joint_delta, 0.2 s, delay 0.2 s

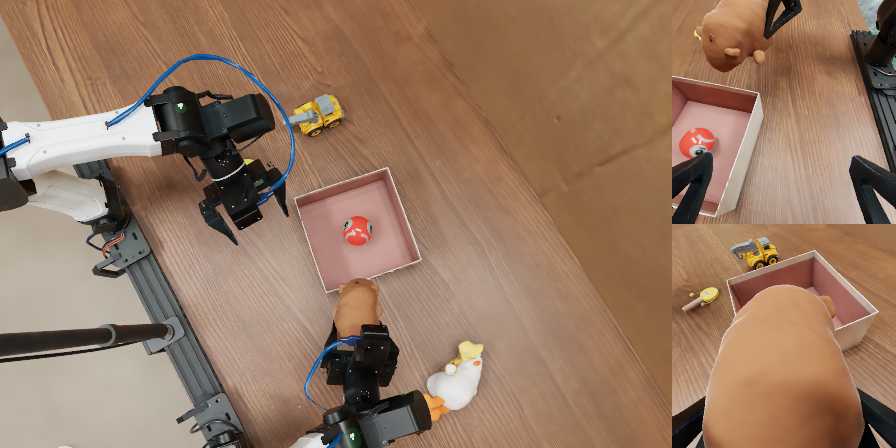R joints -9 79 49 -35 -52 -51, 307 -166 167, 38 74 -56, 84 -53 -12, 72. L joints -13 82 66 -58 50 69, 249 62 217, 0 -79 -61, -100 -1 2, 91. Camera 282 -126 1129, 8 14 -99, 87 -49 1

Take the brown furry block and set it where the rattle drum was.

R616497581427515446459 L500500500500500500501
